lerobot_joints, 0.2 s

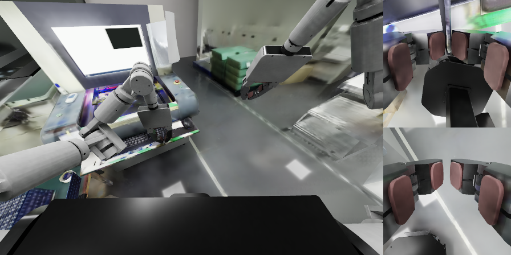R joints 8 63 45 -86 65 124 49, 592 -324 551, 47 -5 -88, -12 -99 -1, 23. L joints -146 -96 142 -94 -50 126 -86, 484 174 279, -1 1 -100, 17 -99 -1, 17. Torso joints 99. Base. Camera 59 -2 882, 67 -2 -74, -1 -100 1
{"right_j1.pos": 8.3, "right_j2.pos": 63.0, "right_j3.pos": 44.9, "right_j4.pos": -86.3, "right_j5.pos": 64.6, "right_j6.pos": 124.3, "right_j7.pos": 48.7, "right_grip.pos": 22, "left_j1.pos": -145.5, "left_j2.pos": -95.8, "left_j3.pos": 142.2, "left_j4.pos": -93.8, "left_j5.pos": -49.9, "left_j6.pos": 125.9, "left_j7.pos": -85.6, "left_grip.pos": 16, "t1.pos": 98.9, "forward.pos": 0.0, "left.pos": 0.0, "turn_left.pos": 0.0}

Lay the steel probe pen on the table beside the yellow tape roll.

{"right_j1.pos": 8.3, "right_j2.pos": 63.0, "right_j3.pos": 44.9, "right_j4.pos": -86.3, "right_j5.pos": 64.6, "right_j6.pos": 124.3, "right_j7.pos": 48.7, "right_grip.pos": 22, "left_j1.pos": -146.6, "left_j2.pos": -94.0, "left_j3.pos": 139.5, "left_j4.pos": -96.1, "left_j5.pos": -53.0, "left_j6.pos": 129.1, "left_j7.pos": -85.0, "left_grip.pos": 16, "t1.pos": 98.9, "forward.pos": 0.0, "left.pos": 0.0, "turn_left.pos": 0.0}
